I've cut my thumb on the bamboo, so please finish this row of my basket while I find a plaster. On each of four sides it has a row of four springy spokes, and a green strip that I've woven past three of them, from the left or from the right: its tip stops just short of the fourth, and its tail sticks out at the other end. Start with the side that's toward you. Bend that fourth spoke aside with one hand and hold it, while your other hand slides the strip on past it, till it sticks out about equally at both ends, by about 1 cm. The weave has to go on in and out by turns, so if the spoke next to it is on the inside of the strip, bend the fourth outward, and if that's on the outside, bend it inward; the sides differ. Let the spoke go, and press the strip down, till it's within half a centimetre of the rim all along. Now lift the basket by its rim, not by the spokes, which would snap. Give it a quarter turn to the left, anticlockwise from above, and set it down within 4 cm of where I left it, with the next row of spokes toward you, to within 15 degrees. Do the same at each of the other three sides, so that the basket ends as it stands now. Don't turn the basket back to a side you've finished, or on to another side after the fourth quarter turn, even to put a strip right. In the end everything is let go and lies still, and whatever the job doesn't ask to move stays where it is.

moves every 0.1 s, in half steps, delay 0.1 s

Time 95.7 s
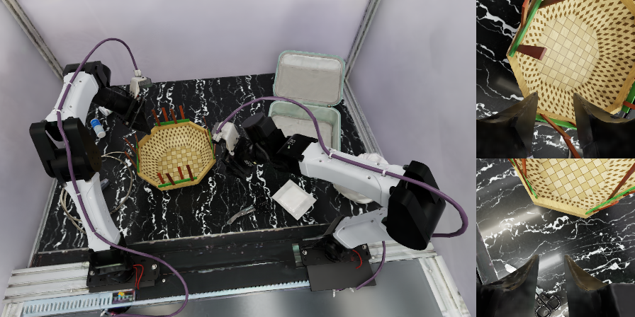C557 R486673353423560520527503596030 L420681392563577513564458435045

L473516535475462491505
L483502522481470492500
L499504508489480491500
L509512507499488492500
L516524504503492492500
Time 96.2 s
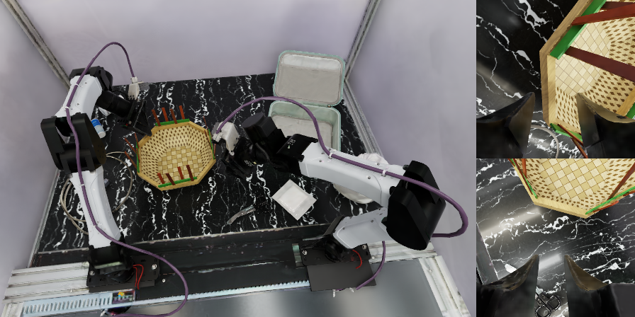C557 R486673353423560520527503596030 L416689395561579511573450454050

L518534502505494493500
L515510512513496494500
L511486522519496494500
L509464527521498493500
L509454525519498492500
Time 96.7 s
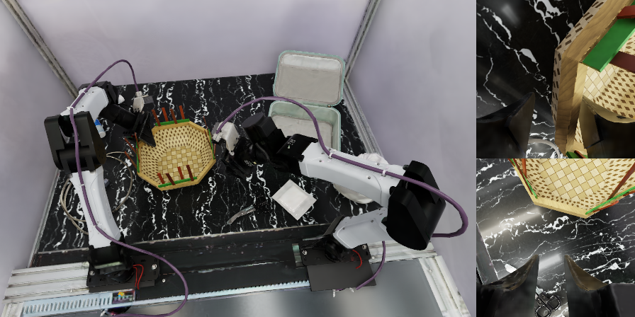C557 R486673353423560520527503596030 L417701392560579508575448459050

L511448522517500492500
L512448518517500492500
L512448518517500492500
L512448518517500492500
L512450516515500492500
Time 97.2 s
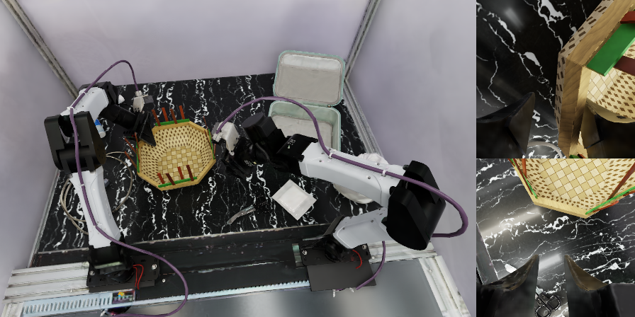C557 R486673353423560520527503596030 L417700394560579510575449458050

L513458512511500491500
L511474509507500493500
L507488507503500494500
L503498504
hold
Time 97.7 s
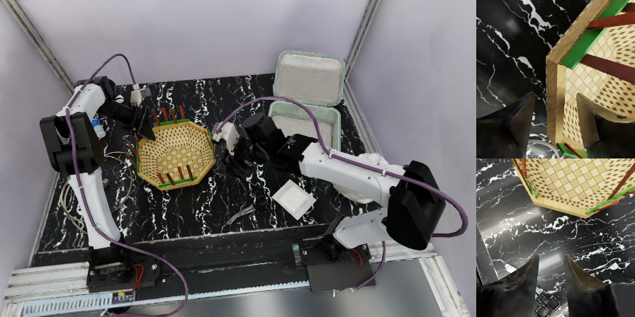C557 R486673353423560520527503596030 L418694395563576515573449455050

hold
L500506498
L498506498
L498506498
L498506498
L498506498
L500506498
L498508498
L494498499
L488488500
L477476503
